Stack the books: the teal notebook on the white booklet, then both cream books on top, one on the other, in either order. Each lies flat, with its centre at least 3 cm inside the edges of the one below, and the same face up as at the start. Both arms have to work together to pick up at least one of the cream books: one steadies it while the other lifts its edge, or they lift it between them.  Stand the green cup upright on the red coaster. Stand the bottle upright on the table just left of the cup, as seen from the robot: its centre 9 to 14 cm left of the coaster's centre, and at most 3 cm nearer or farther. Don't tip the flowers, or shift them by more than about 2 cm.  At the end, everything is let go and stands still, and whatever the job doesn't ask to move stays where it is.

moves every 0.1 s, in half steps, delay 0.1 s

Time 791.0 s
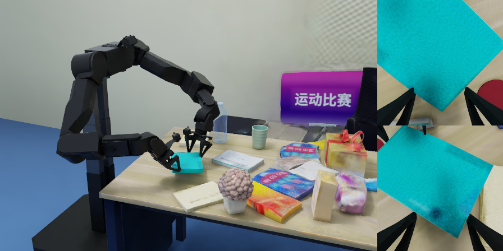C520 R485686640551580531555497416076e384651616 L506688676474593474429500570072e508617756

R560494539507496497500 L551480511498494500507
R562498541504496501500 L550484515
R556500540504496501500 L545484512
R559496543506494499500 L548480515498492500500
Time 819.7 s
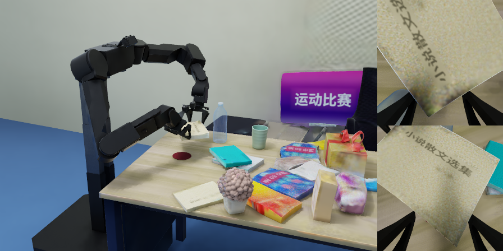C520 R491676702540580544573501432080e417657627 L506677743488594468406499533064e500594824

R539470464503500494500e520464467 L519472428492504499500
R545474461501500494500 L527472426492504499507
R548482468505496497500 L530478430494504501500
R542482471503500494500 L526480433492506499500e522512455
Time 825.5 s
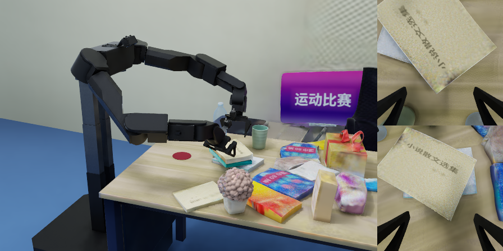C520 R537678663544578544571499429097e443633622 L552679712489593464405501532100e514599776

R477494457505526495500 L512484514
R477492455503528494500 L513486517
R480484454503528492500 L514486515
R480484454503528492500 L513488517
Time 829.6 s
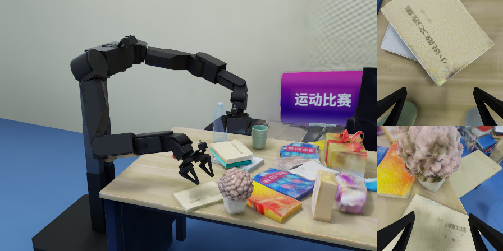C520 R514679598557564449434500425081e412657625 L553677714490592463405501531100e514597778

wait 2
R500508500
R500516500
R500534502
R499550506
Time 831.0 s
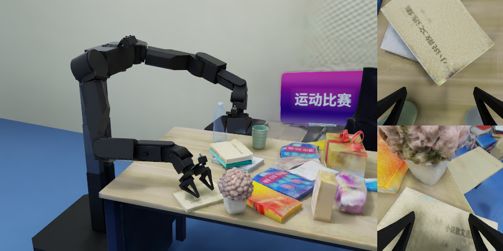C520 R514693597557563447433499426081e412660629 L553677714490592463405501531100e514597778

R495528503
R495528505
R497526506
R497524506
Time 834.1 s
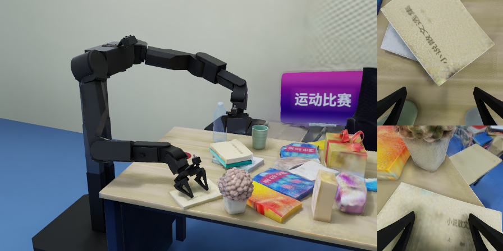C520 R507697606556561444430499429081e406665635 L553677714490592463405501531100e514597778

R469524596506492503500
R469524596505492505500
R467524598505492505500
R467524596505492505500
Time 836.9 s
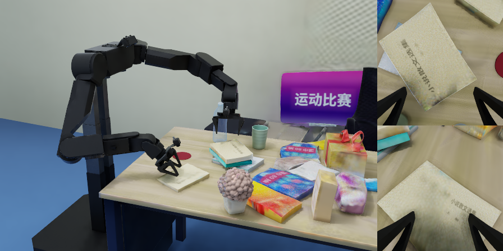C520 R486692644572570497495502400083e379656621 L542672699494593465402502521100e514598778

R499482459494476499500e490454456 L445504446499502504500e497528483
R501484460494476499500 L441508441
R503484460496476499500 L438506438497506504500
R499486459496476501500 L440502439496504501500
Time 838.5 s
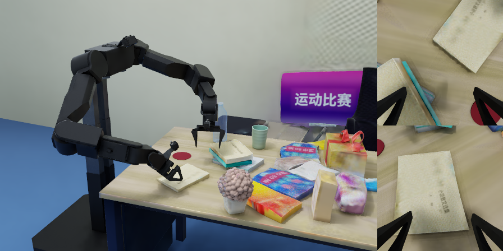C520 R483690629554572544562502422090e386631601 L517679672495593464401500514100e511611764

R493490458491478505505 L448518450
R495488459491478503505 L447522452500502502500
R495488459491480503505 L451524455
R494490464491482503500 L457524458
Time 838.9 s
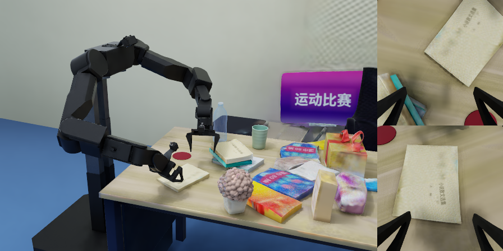C520 R482689624544575550574501433095e391628599 L511681665495593463401500513100e509614759

R497490473494486501500 L467520468
R498490479494488501500 L470518472
R498492486494488501500 L472518477500502500500e488522478
R502490488496490501500 L470520476e486522477
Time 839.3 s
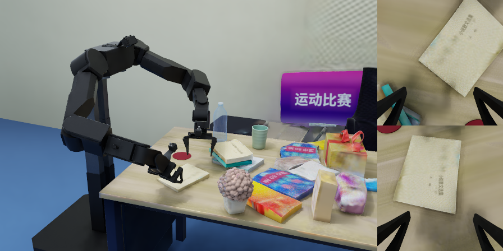C520 R481689620539576551579501439096e394626598 L509683662496593463401501513100e508616755

R501490492496490501500 L466518476
R503492496496490499500 L474508473
R503492496498490500500 L479504472
R501492494496490499500 L476508474
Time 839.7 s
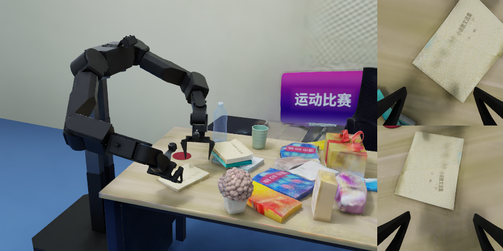C520 R480688618535578553583501444096e396624598 L506686661495593463401500513100e506618753

R505492495496494499500 L477508478
R502492500 L476506484
R504494503 L480504486
R503494505 L480504486
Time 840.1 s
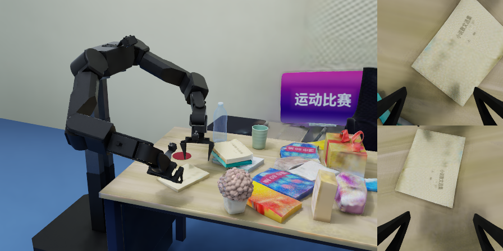C520 R480688617533578552584501446096e398624598 L506687660496593463401500512100e506619752

R503494505 L480504486
R503494505 L480504486
R503494505 L484502489
R501494504 L491500494
R501496504 L500500498
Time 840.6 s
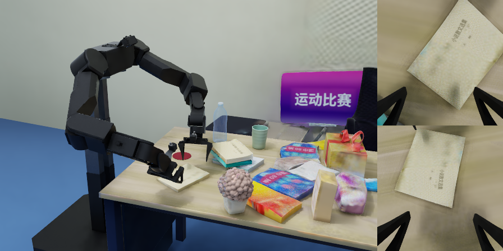C520 R480688617533579552584500446096e398624598 L504687658495593463401500514100e505619751

L498502500
L500500500
hold
hold
hold
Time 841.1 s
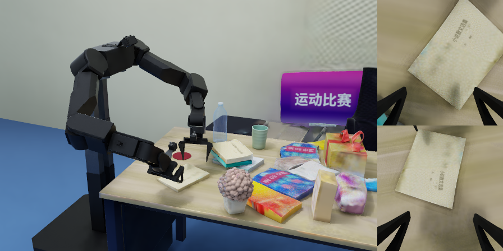C520 R480687618533579552585500447096e398624598 L504687658495593463401500513100e505619751

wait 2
R500502500500496500500 L496502501500496500500
R500502500 L493502505500494500500
R506508503500492500500 L482506511500492502500
R504512511502488500500 L480508521500490500500
R508512510500488500500e533490500 L481510527500488500500
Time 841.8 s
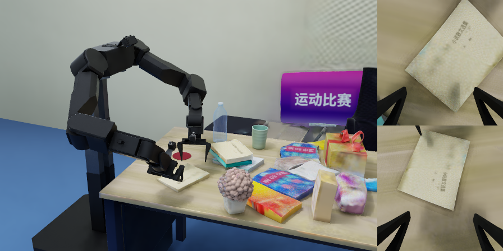C520 R480687619531578554588499452096e399623598 L501688657497593462400500508100e505621751

R507512505500488502500e531482497 L490510535500486502500
R498514498497486504500 L497512538500484500500
R500514498500490502500 L498510536500486500500
R503516507501488504500 L492508533500486502500
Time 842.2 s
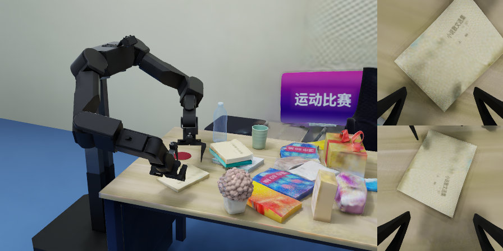C520 R482688621526578557592498460096e405621598 L497690661500592462400500499100e504625755

R505516507499488504500e535482500 L494506532500486500500
R507512505500490502500e535476498 L494506533500486500500
R498512502499488504500 L494508533500484500500
R495528495497490504500 L497520530502488500500
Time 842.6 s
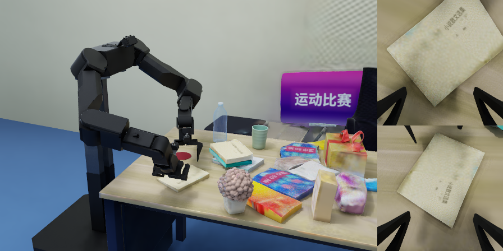C520 R483691623519578560596499470096e411619598 L493691665504592462401500488100e503630758

R502536500500492502500 L499530526502492500500
R498548500 L510542522502492500500e487530518
R497546495 L513548520e487528516
R493536491 L515542519502494500500
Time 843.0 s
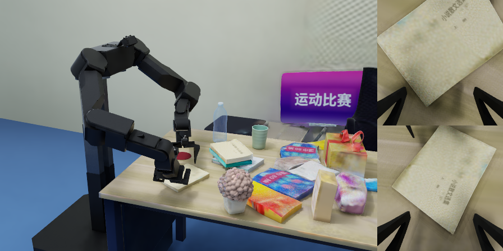C520 R484697625517578561597498475096e415620600 L491698666504592462401499486100e501634759

R493534495e515500505 L520530512502496498496
R494532497e517502507 L516532511
R492524499501502506500 L514526513
R504512501500502502495 L508516503502498498495
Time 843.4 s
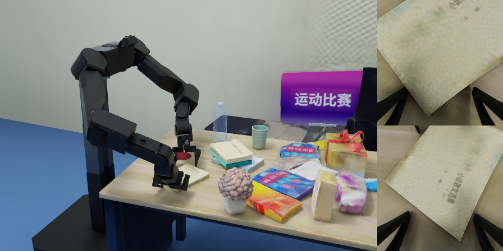C520 R482702625516578560597500475096e417620600 L493701667505592462401499484096e499636760

R505512507500502502495 L505512495502500498495
R505512507500502502495 L503510494502500498495
R507512509502502500495 L501510494502500500495
R506512513502502500495 L499512496502500500495
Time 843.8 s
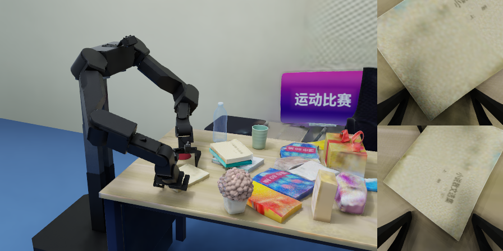C520 R483702625516579559597500474090e417620601 L494702666506592462401500484088e499637759

R506512513502502500495 L497510495500500500495
R504512513502500500495 L496506499500502500495e496504497
R504512513502500500495 L496506501502500500495
R504512513502500500495 L498506502502500500495
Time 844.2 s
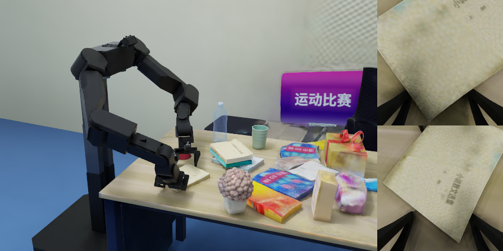C520 R483702625516579559596500474084e417620601 L494702666506592462401500484081e499636759

R504512513504500501495 L496506501502500500495
R504512513504500501495 L498506502500500500495
R504512513502500500495 L498504502500500500507
R502512513502498500495 L498506502
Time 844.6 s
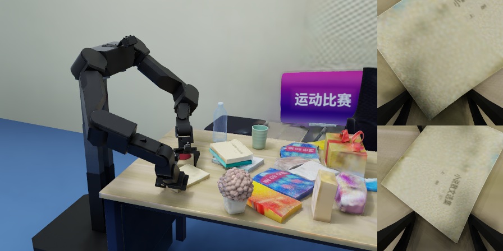C520 R483702624517579559596500473079e417621601 L494702666506593462401500485078e499637759

R502512514502498500495 L498506502
R502512514502498500495 L498506502
R501512516502498500495 L498506502
R500512514502498502495 L498506502
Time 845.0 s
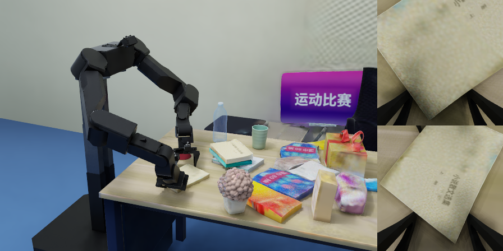C520 R484702624517579559596499473076e417621601 L494702666506593463401500485078e499637759

R501508516502498500507 L498504500
R503506519 L496500497
R502506521 L497500495
R500506520 L497498493
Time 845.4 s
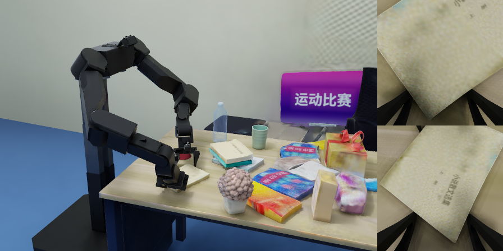C520 R484702624517579559596499473076e417621601 L494702666506593463401500484078e499637758

R500506520 L497498493
R500506520 L495498493
R500506520 L495498493
R500506520 L495498493
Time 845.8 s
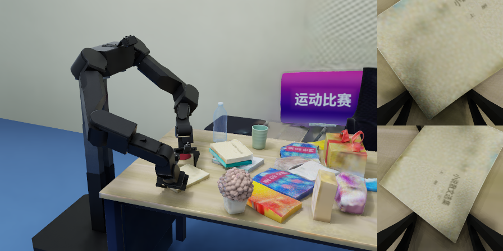C520 R484702624517579558596500473076e417621601 L494702666506593463401500484078e499637758

R500506522 L495498493
R500506520 L495498493
R500506522 L497498493
R500506522 L495498493
R500506520 L497498493
R500506522 L495498493
R500506520 L497498493
R500506522 L495498493
R500506520 L497498493
R500502522 L497494493
R500498522 L497490493
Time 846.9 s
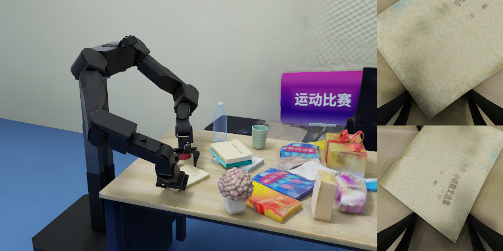C520 R484702624517580558596500473076e417621601 L494702666506593463401500484078e499637758

R502488523 L497480495
R502476525506498499500 L499470496
R506458525506498499500 L502452498
R510442524507498497500 L504438499496502499507
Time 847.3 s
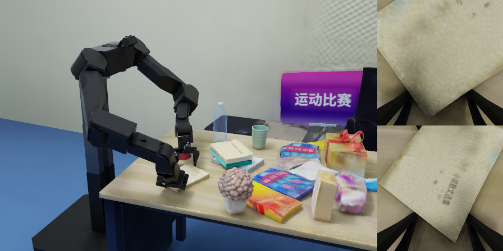C520 R483701625516581557596501472075e417621601 L493702667506594466401500483077e499636758

R516434523507498493500 L515426497492504499500
R521432522508498491500e494472487 L519424493490504498500
R523436518507500493500e498468487 L526430490492506499500
R522442516505502495500 L527436486492510499500
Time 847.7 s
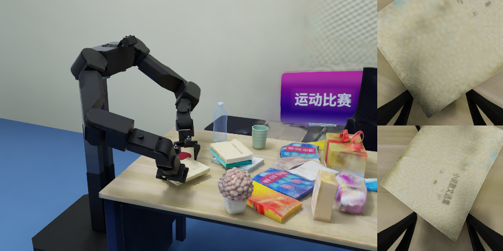C520 R484694626516580557595502470075e415619599 L495694669505594466401500484077e502633760

R521454518505504495500 L531442485492512499500
R523456518505504493500 L533448484494510499500
R531450520506506491500 L539448485494510499500
R533446520506506491500 L543446485492510499500e513472504
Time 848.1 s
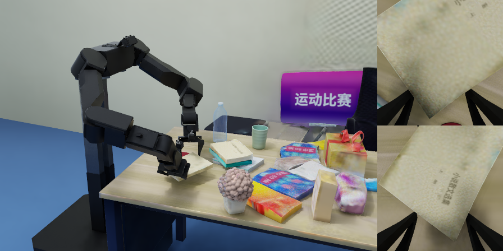C520 R486689627519581555593504463074e414615598 L500688668502594466400499493075e505627761

R539442523506506491500e507474493 L545444488492510499500e513472506
R540442525506506491500e511472496 L546444492492508499500
R543442532506502491507 L547442496494510499500
R544444536505502493500 L549442498494510499500
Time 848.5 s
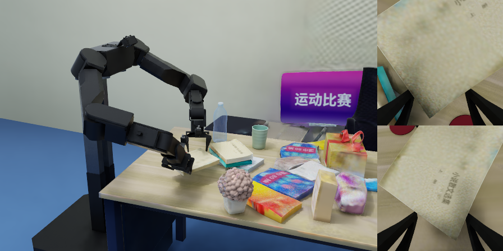C520 R491683627524581554590503457074e415613597 L508682668500594465400499498075e507623762

R553444546505502493500 L556444508494510499507
R562444553504502490500 L564444515494508499500
R568446565506500491500 L569446524496506499500
R569448567505498493500 L566448528494504499507
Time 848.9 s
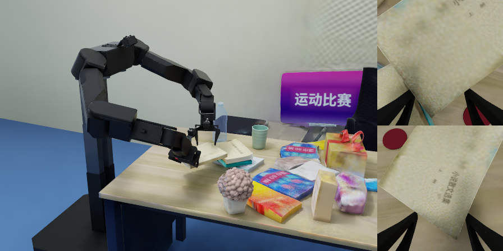C520 R500676632528581552587502450073e419610598 L519675672497594465400499506073e510615765

R551458556505496493500 L544458516494502499500
R551464558507496493500 L543462520494502499500
R554468562507498495500 L545460522494504499500
R551468558507496493500 L542460517494502499500e506484521
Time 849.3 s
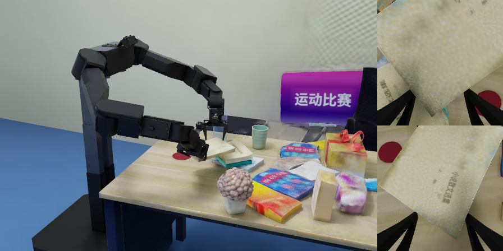C520 R507673637528581551586502449073e425610600 L527673677496594466400499508071e511612768

R556466565508494491500 L545462524492500499500e505488527
R556472565507496493500 L544466526490500500500
R546478563507494495500 L536472525494500499507
R553478570507494493500 L539474531
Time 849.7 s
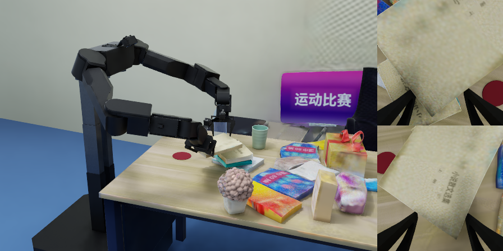C520 R516671646529581551586501449072e433611604 L537671686497594466400499507070e512610773

R555478569505496495500 L540470527492502499500
R546480563505494495500 L535472522492500499500
R549480569507494493500e544514536 L535480531494500499500
R549486569507496493500e544518540 L535482531492502499500
